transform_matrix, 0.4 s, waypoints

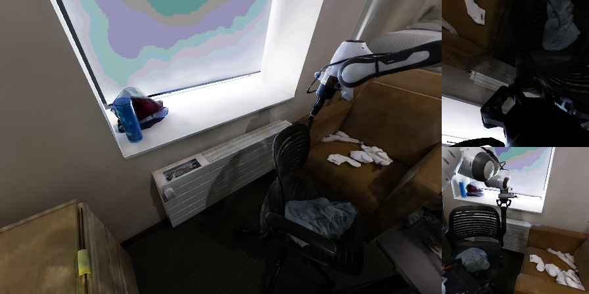R 724 270 100, 7 8 -99, -74 68 0, 51. Camera 25 890 570, 74 -15 -66, -18 -98 2
matrix: -0.673 -0.736 0.075 0.724 -0.732 0.677 0.079 0.270 -0.109 -0.002 -0.994 0.100; gripper: 0.051

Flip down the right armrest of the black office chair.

matrix: -0.665 -0.742 0.083 0.729 -0.736 0.671 0.095 0.274 -0.126 0.002 -0.992 0.095; gripper: 0.010
